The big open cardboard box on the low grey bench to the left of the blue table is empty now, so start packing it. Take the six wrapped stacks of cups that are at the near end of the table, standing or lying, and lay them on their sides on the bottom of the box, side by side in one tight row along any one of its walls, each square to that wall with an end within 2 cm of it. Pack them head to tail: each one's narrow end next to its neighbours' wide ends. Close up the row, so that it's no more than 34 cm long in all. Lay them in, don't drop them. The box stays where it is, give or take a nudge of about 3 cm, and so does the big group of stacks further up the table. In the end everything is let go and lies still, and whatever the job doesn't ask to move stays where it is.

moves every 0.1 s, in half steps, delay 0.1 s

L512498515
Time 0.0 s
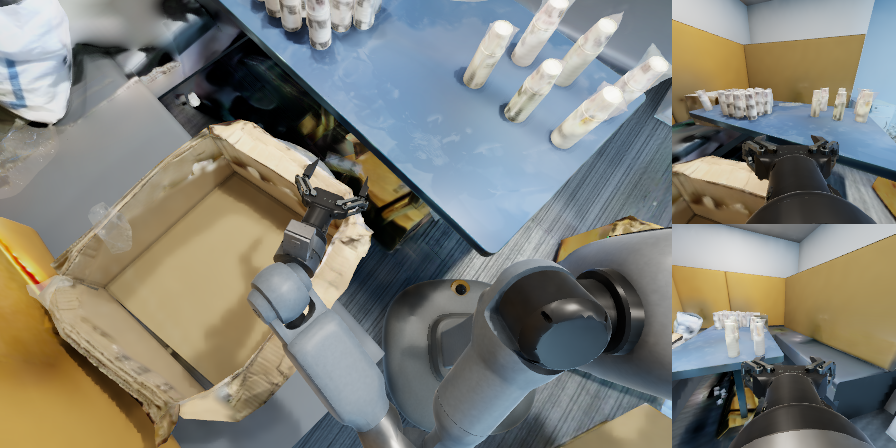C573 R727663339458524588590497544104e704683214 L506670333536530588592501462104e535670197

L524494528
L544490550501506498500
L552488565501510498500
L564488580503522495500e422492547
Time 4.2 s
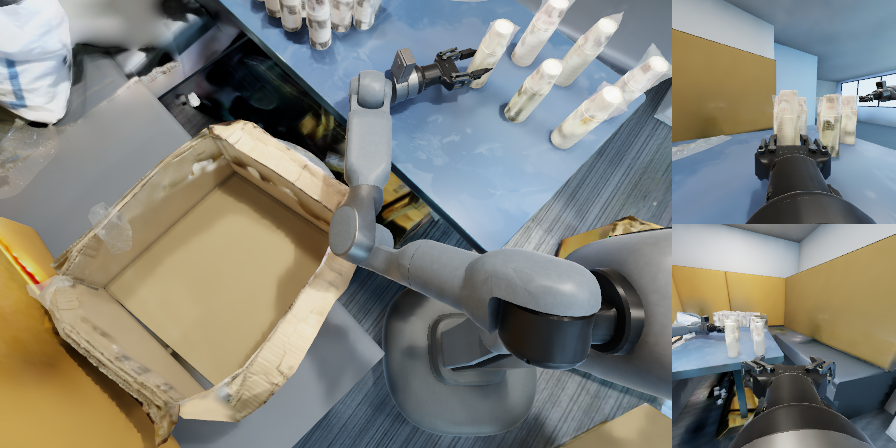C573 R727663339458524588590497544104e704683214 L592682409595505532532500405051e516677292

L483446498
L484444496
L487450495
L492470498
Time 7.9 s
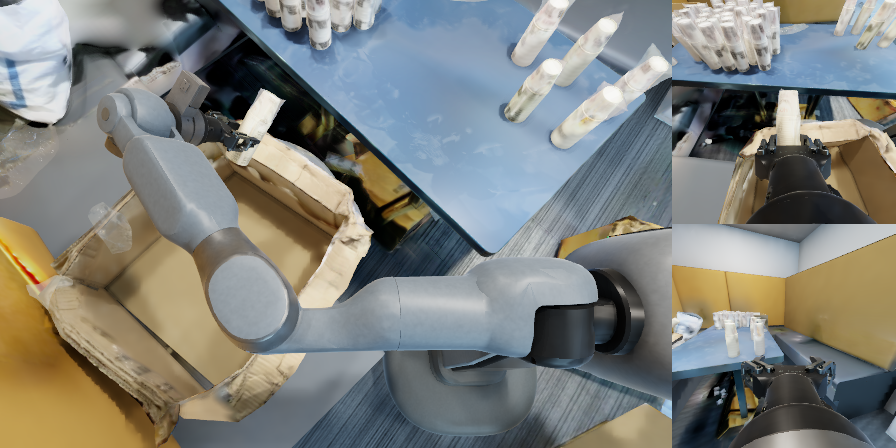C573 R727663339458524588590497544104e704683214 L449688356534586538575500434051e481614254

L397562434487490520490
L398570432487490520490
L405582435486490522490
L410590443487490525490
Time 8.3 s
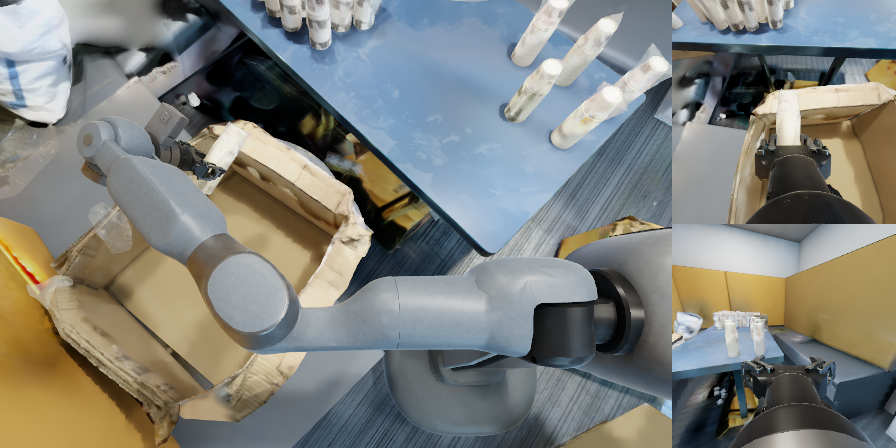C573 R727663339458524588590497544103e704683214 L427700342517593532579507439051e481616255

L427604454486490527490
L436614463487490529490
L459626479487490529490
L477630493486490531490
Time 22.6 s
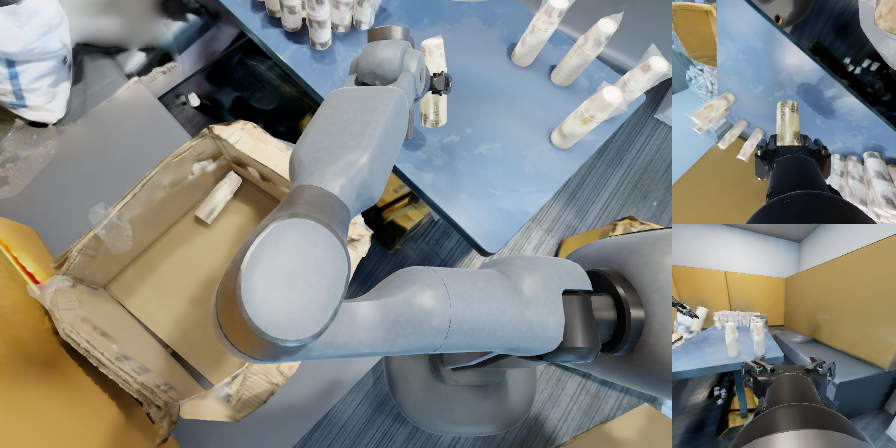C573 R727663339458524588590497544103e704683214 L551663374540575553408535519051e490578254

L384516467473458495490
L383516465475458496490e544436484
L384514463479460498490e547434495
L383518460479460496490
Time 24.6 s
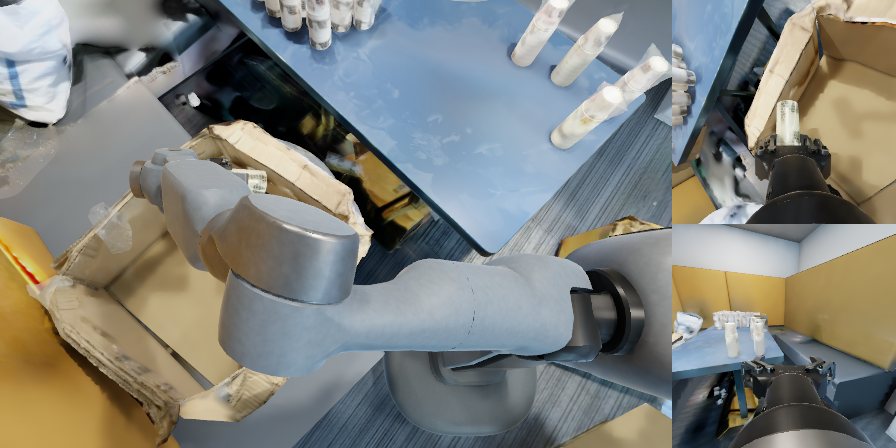C573 R727663339458524588590497544103e704683214 L438699334495592538498538408051e493572256

L437592490509454487490
L454598497509456482490
L461600505512456481490
L472600515513456480490
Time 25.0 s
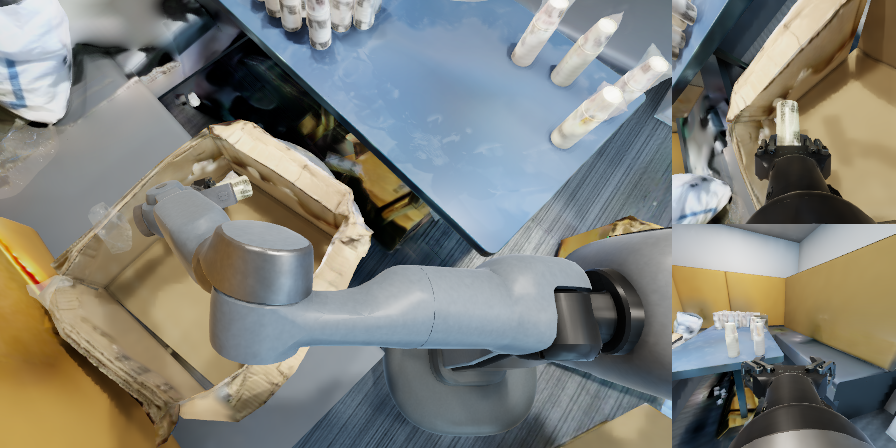C573 R727663339458524588590497544103e704683214 L426719333491590543534543416051e485590256

L482600518512458477490
L489596526513460475490
L493596528511462474490
L496590529508470480490
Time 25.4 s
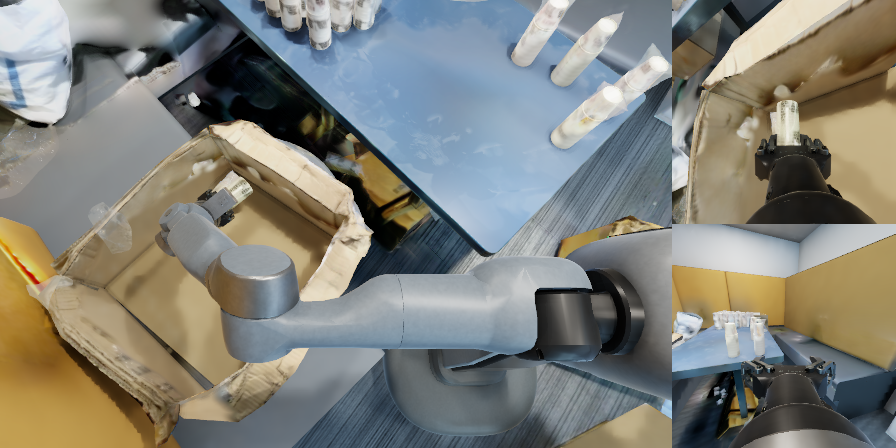C573 R727663339458524588590497544103e704683214 L423738335493588547561541432051e481610255

L496584529507476486490
L501574525505482491490
L502566521503488495490
L499548520504494497490
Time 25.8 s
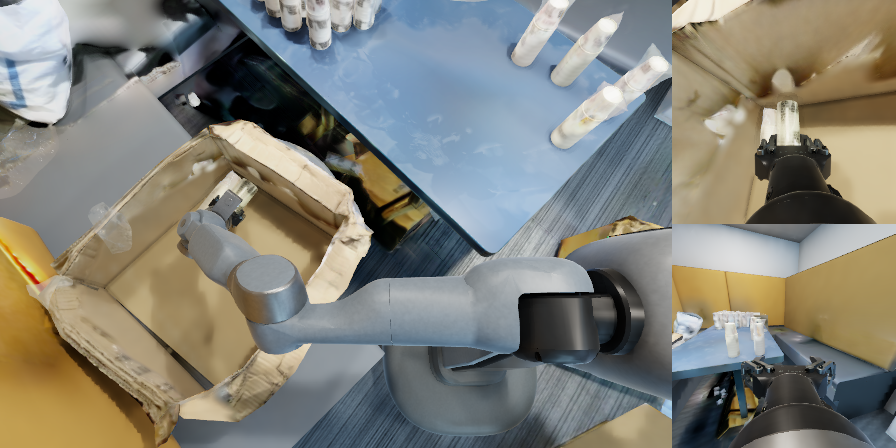C573 R727663339458524588590497544103e704683214 L425757340495587549577534447051e482633256

L496540516
L490522511
L492510507
L492502503
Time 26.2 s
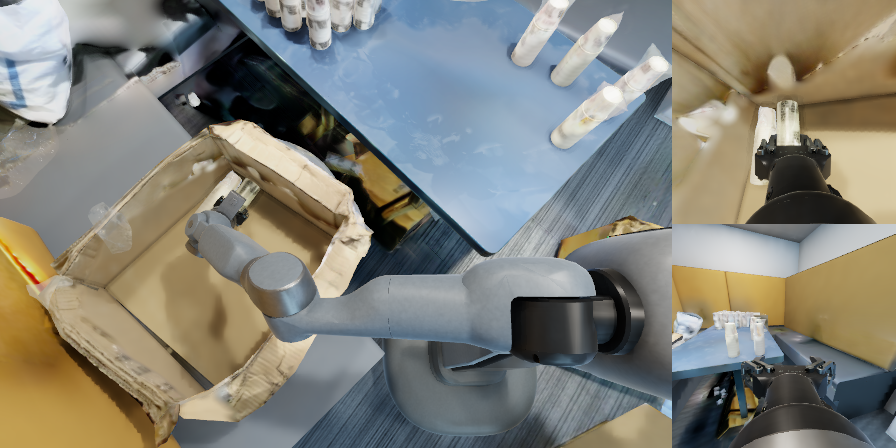C573 R727663339458524588590497544103e704683214 L424766344495586550579534449051e486645260

hold
hold
L504502500
L504502500
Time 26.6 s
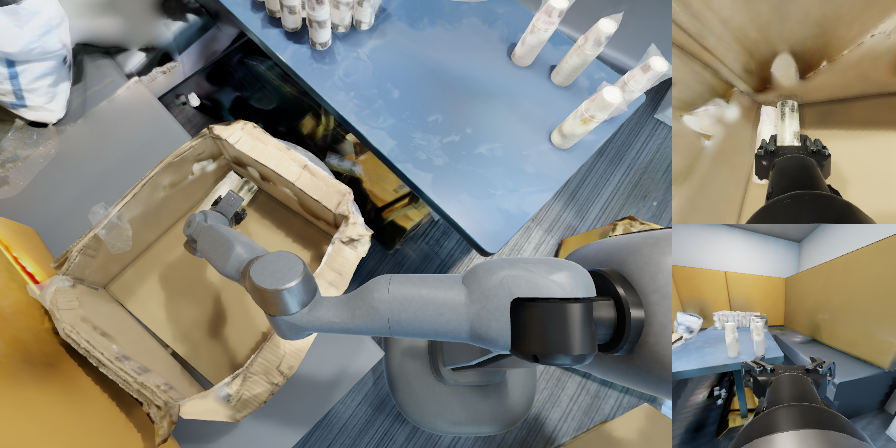C573 R727663339458524588590497544103e704683214 L423766344494586550579535450051e486645261

L504502500
hold
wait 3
L500500500500500500514
L500500500500500500506
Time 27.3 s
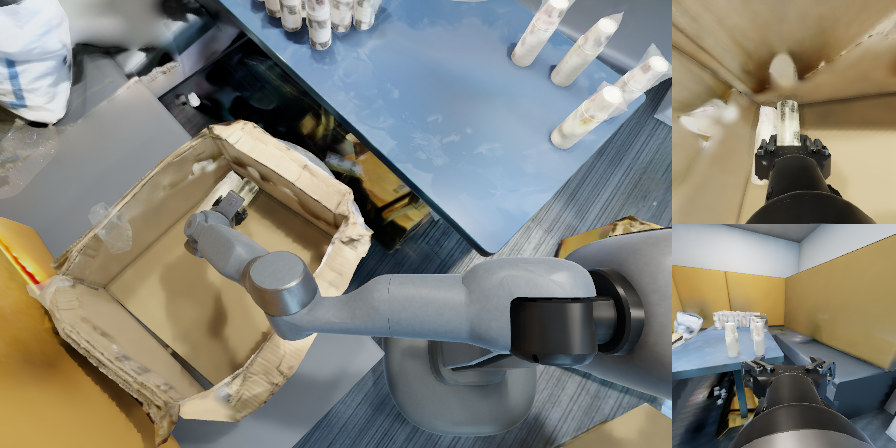C573 R727663339458524588590497544103e704683214 L424766344495586550579534449052e486645260

hold
hold
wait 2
L501484494
L502470487
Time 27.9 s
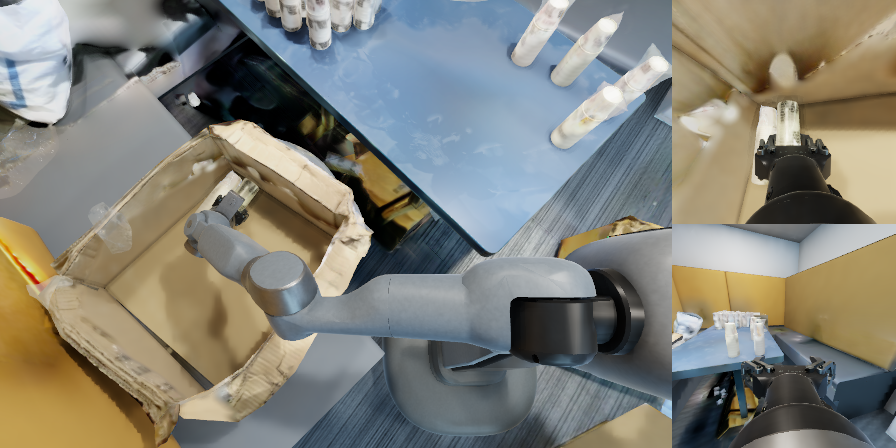C573 R727663339458524588590497544103e704683214 L424766344495586550579534449057e485643260

L504438484
L514418482
L527394487497504496510
L540386487497506492510
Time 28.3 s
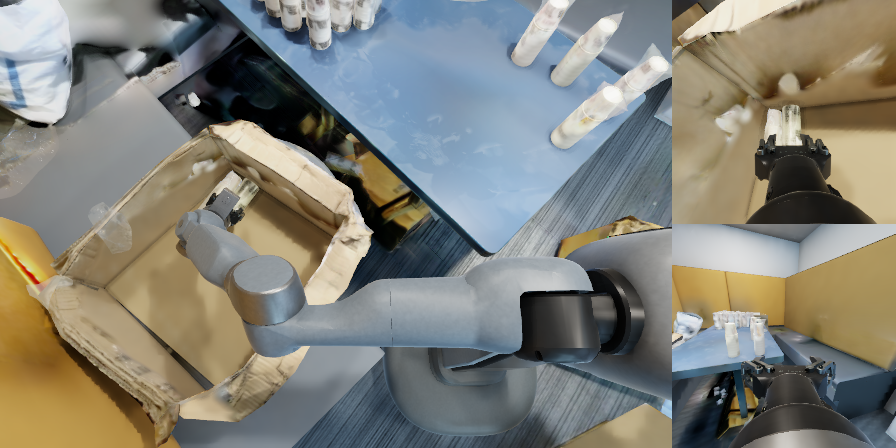C573 R727663339458524588590497544103e704683214 L424751340494586551580535450058e482627256

L548382489499508484518
L556388488500512478513
L561390491501514476519
L564390494503514477513e518410518
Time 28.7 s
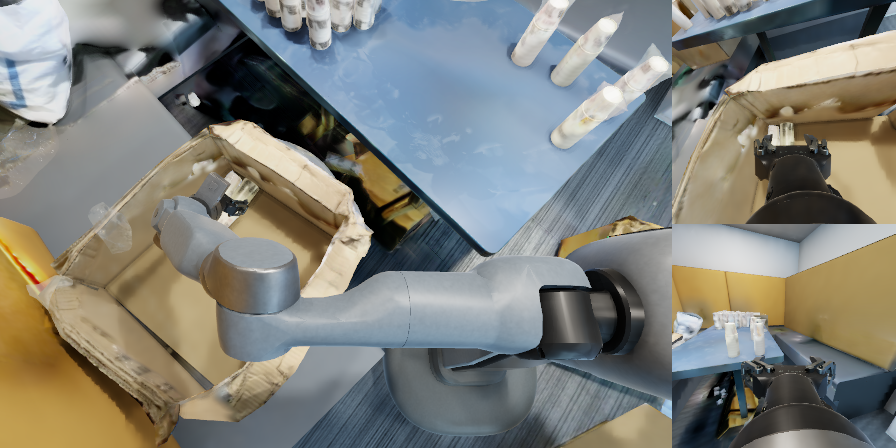C573 R727663339458524588590497544103e704683214 L435726339509585551580524445077e482602256

L575398503504512475518e520418513
L586410499502512474513
L602420503505512473513
L608426508507512477508
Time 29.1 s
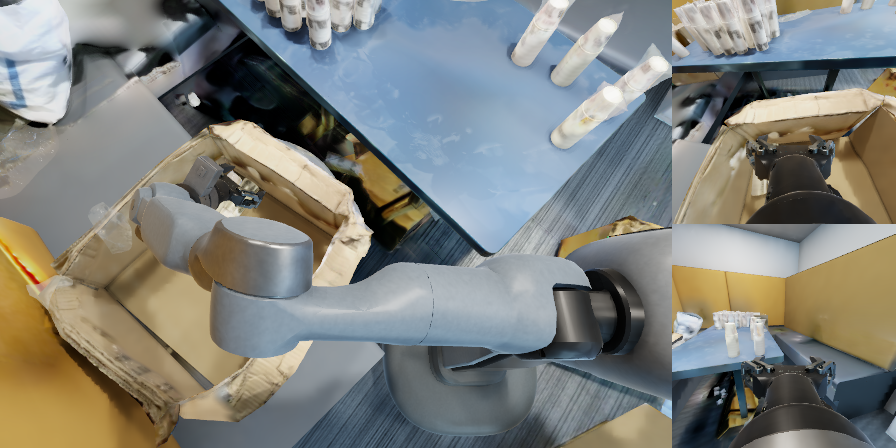C573 R727663339458524588590497544103e704683214 L452705340530580552578511439097e486587257

L620442512508514475500
L625450510509514473500
L627460511509514473500
L629462512508514475500e503498472
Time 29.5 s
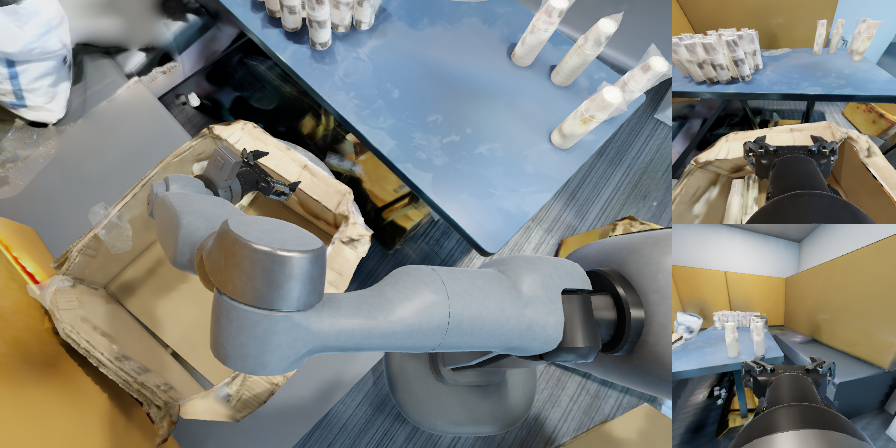C573 R727663339458524588590497544103e704683214 L476694342549569553573501432102e489580255

L632468514511516474500e497510471
L634472515514516473500
L634478515514516473500
L632478514514516473500
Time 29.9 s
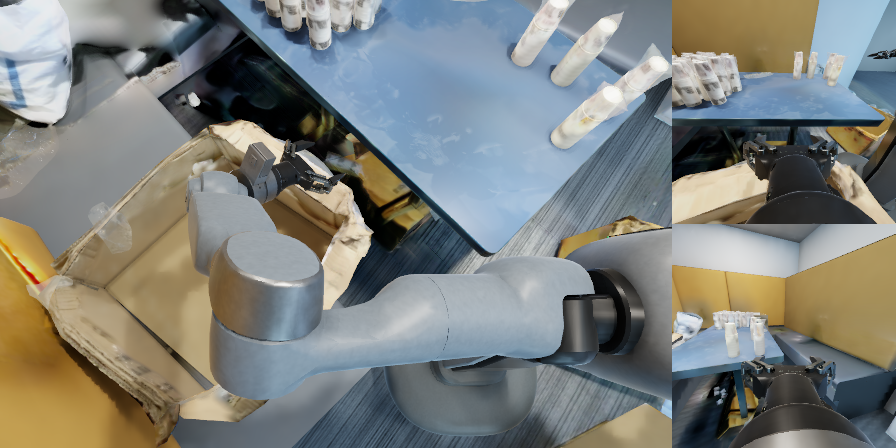C573 R727663339458524588590497544103e704683214 L503688345566555552564495424102e488582251

L634478515514518473500
L632480514514518473500
L632480514516518472500e479570498
L630482515516518472500e479582502
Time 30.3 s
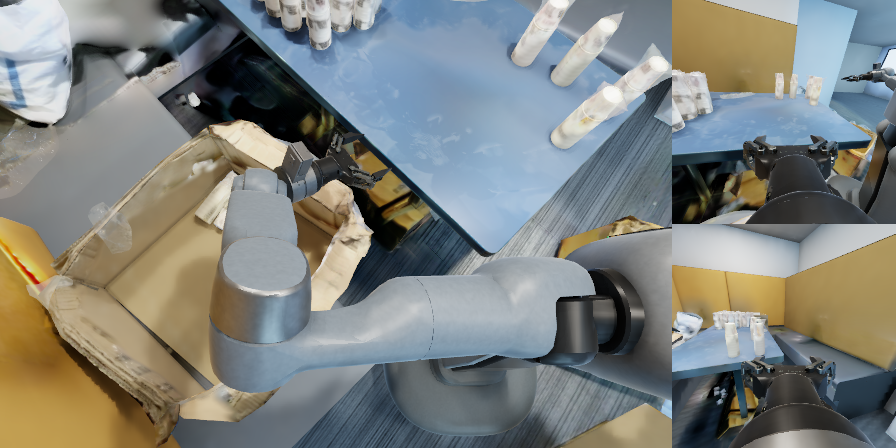C573 R727663339458524588590497544103e704683214 L530684348581535547553492416102e485591251

L630480515515518474500
L629478517516518477500
L631478516515516479500
L630478515514514482500
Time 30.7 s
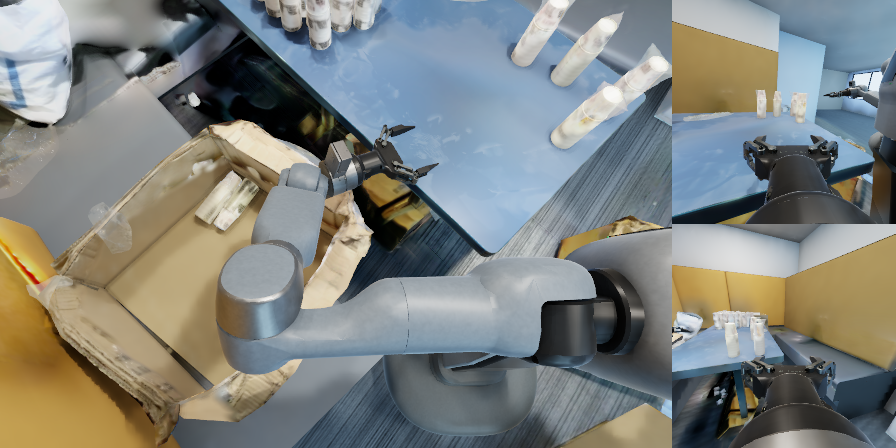C573 R727663339458524588590497544103e704683214 L557680351591515539540494409102e481608253

L630478515511512488500
L631478516510510489500
L634480515508508493500
L633482517507506495500
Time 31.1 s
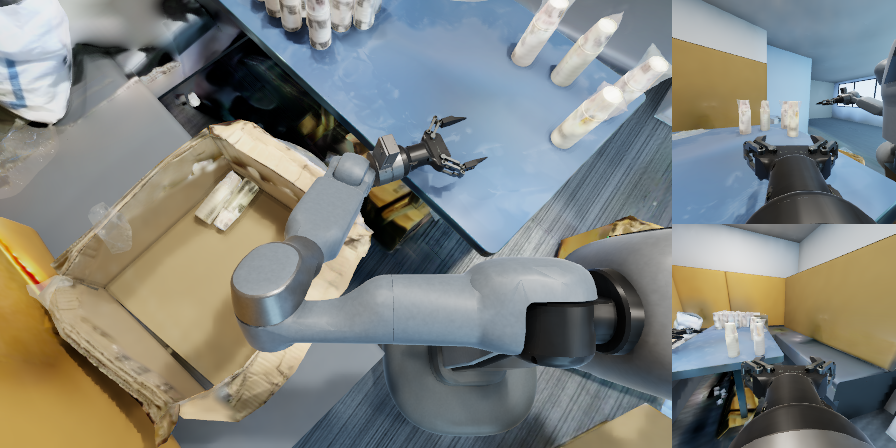C573 R727663339458524588590497544103e704683214 L585678355594505532532498405102e482627258

L629482517506504496500e526606524
L622488516e535610525
L603496514
L588502513
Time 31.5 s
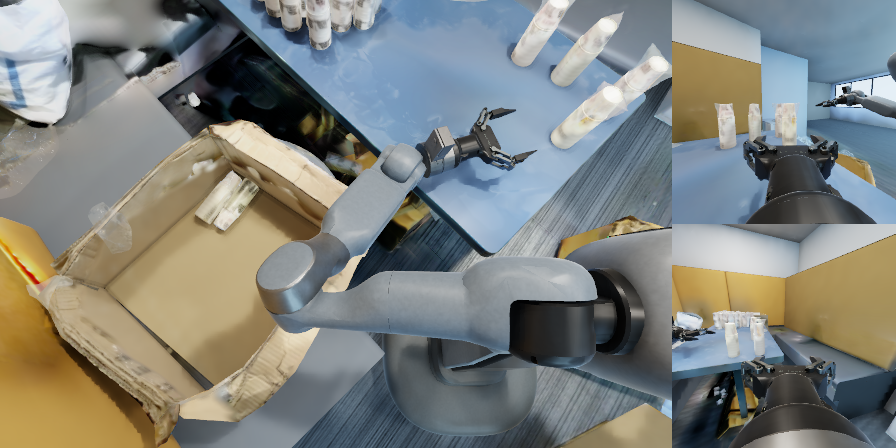C573 R727663339458524588590497544103e704683214 L611676358595503530530500405102e487647264

L564508515
L550512512
L522510509
L505504503
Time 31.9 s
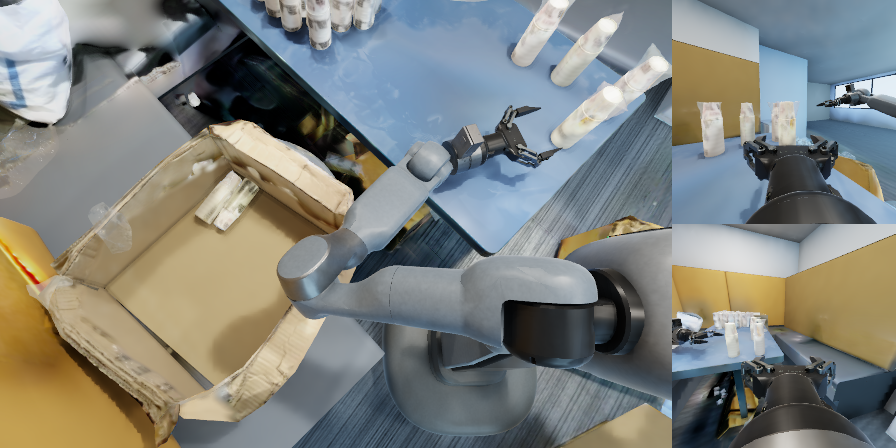C573 R727663339458524588590497544103e704683214 L623678361595502530530500405102e493658269

L498502504
L498502504
L496502503
L496504503
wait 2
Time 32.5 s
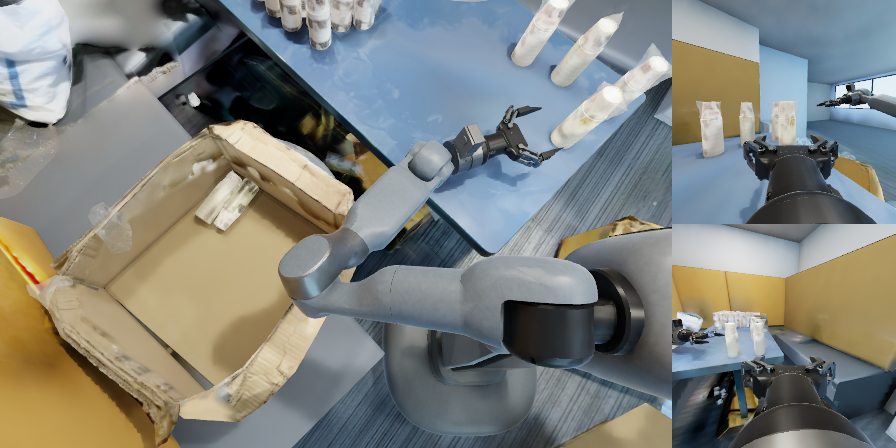C573 R727663339458524588590497544103e704683214 L624678361595502530530500405102e493659269

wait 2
L518504505
L537510512
L557516516501502498494
L563522521501500498494
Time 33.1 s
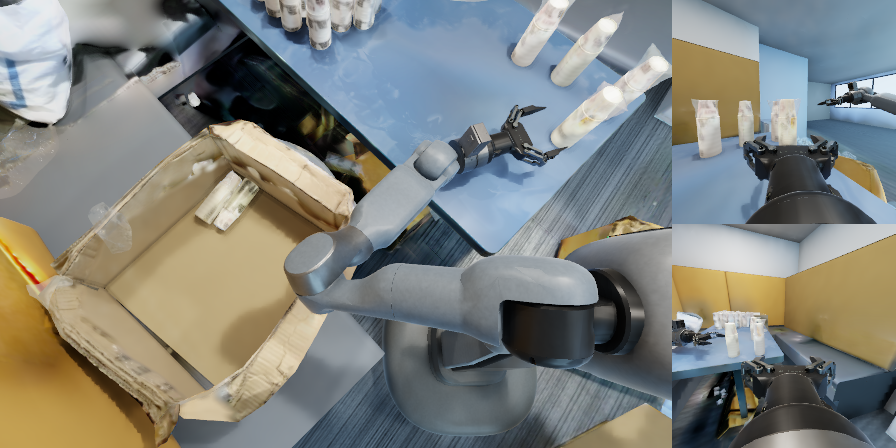C573 R727663339458524588590497544103e704683214 L628680363595503530530501405102e496663272

L560516519498500499483
L554506517498500499486
L541498517500500500484e537536516
L533500510500500500491e531530509
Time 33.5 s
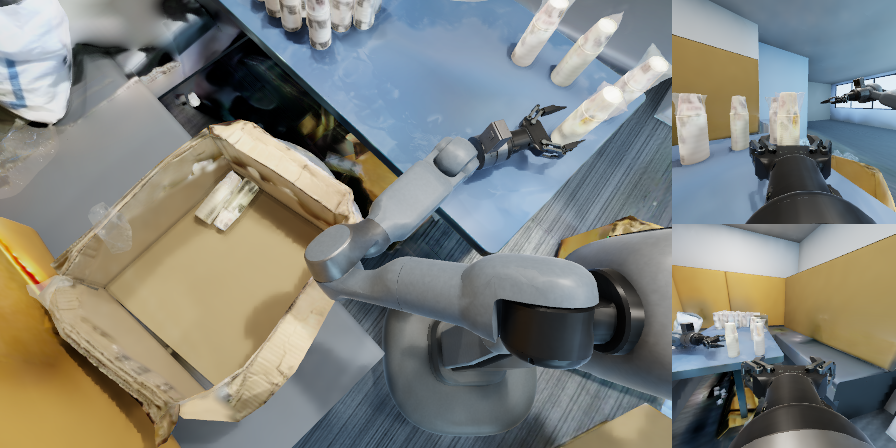C573 R727663339458524588590497544103e704683214 L640682366595503530530500405085e504671278

L517498506501500498460
L506500501500500500462
L500500500500500500473
L501498498500500500491
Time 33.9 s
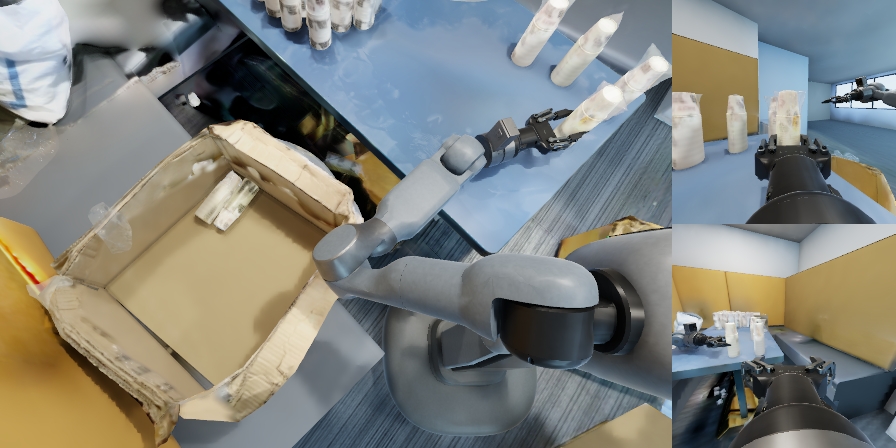C573 R727663339458524588590497544103e704683214 L643682368595503530530500405051e507674279

L501498498500500500492
L500498500500500500492
L495476497500500500460
L488456496
L484432496
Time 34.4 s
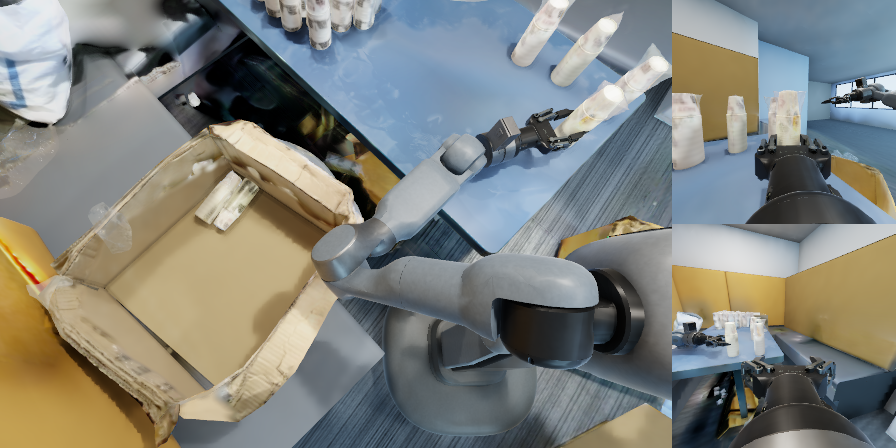C573 R727663339458524588590497544103e704683214 L642680367595503530530500405051e506673279

L483428494
L489452495
L499482497e503504495
Le507510495
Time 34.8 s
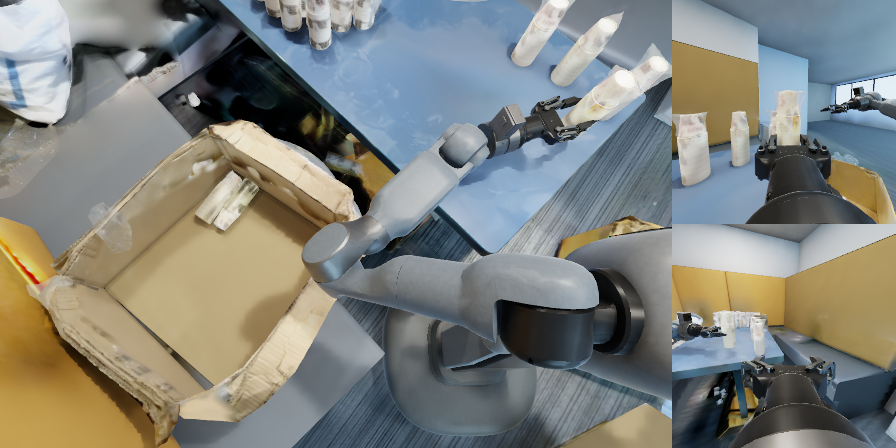C573 R727663339458524588590497544103e704683214 L639670367595503530530501405051e502670278

hold
hold
hold
L486488497
L471476496
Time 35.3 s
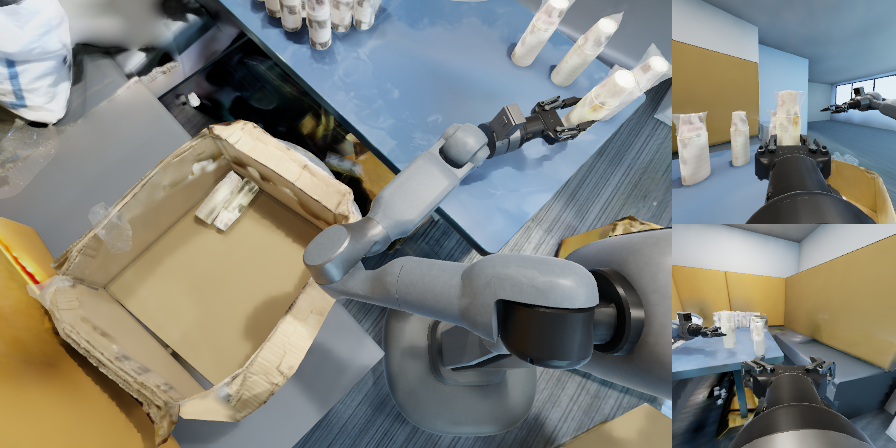C573 R727663339458524588590497544103e704683214 L639669366595503530530500405051e502670277

L438478498
L417484496
L392496496494500504490
L378502493490502506490e452432444
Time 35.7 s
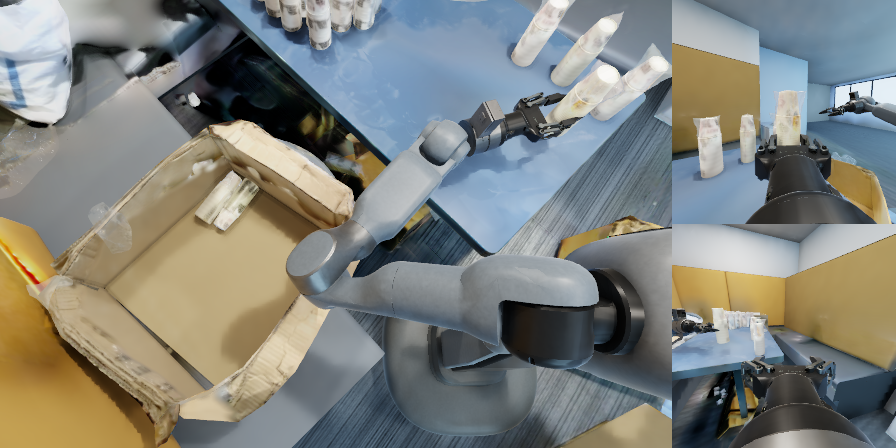C573 R727663339458524588590497544103e704683214 L625665365596503529529499404051e495661271

L369510493489500512490e453420442
L367514492485500517490
L370516487482500522490
L370518487483496525490
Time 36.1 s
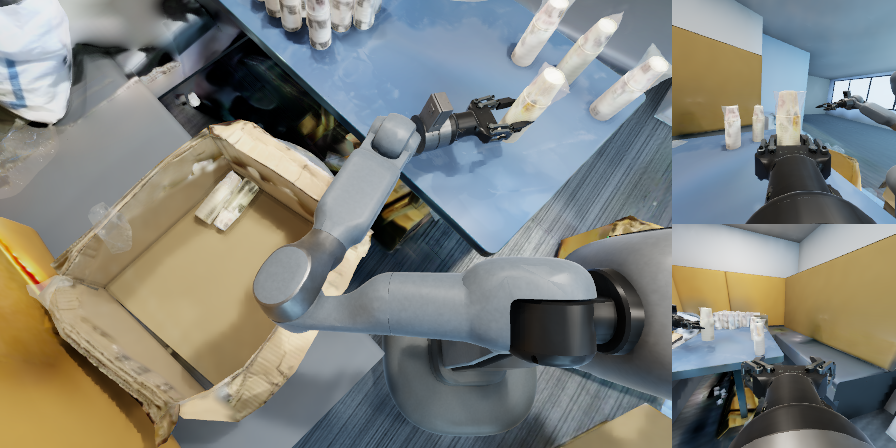C573 R727663339458524588590497544103e704683214 L599667362595514527528492404051e485642261

L373520480484496528490
L374522478483498529490e490356475
L376520475483498529490
L372522473484496530490
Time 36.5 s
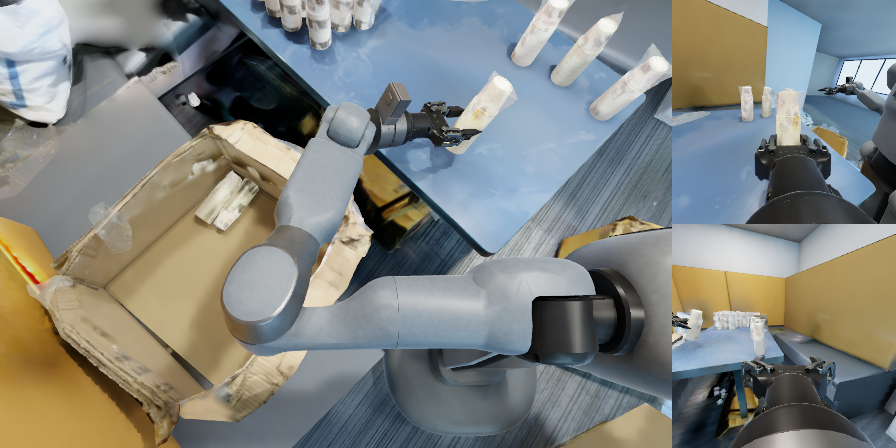C573 R727663339458524588590497544103e704683214 L573671357590536525531486406051e481613255

L373524466484496530490e526356498
L374524465484494530490e531376500
L376528461484494530490
L378526458486496527490
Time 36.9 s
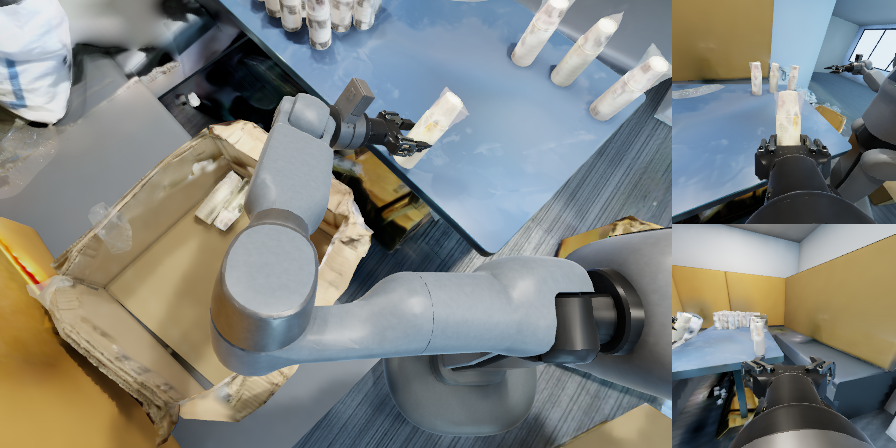C573 R727663339458524588590497544103e704683214 L547675350579557522537483409051e486587253

L376524457488496528490
L374524456490494529490
L377526455491492527490
L378528453491492527490
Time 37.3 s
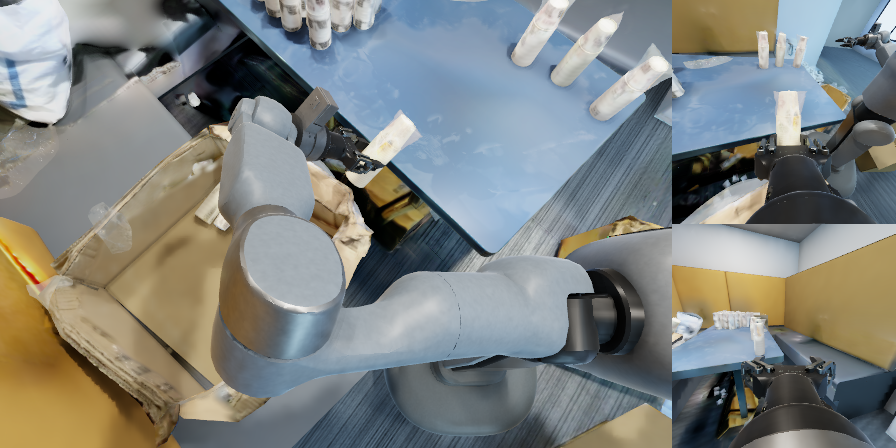C573 R727663339458524588590497544103e704683214 L522681340566573519544483411051e491575251

L379530451492492525490
L379530451493492523490
L379536451494490524490
L378538453495488527490
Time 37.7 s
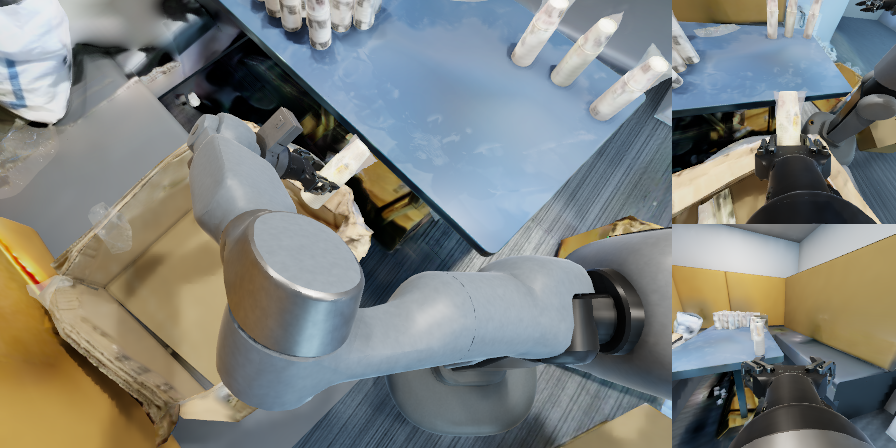C573 R727663339458524588590497544103e704683214 L497688330551584517551487415051e494570251

L383542451496486525490
L384546454497486523490
L385554457497484523490
L387560462497482523490
